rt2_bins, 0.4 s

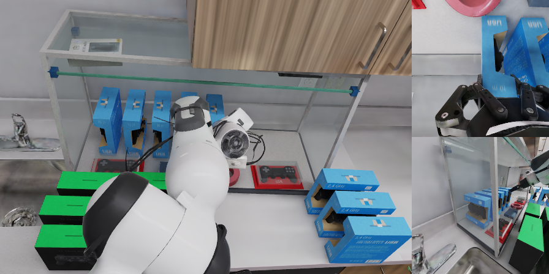R 649 -386 174, 79 -4 -62, 5 100 0, 56. Camera -122 -204 923, 69 -14 -71, -10 -99 10

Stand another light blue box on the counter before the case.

0 122 112 151 133 117 125 205
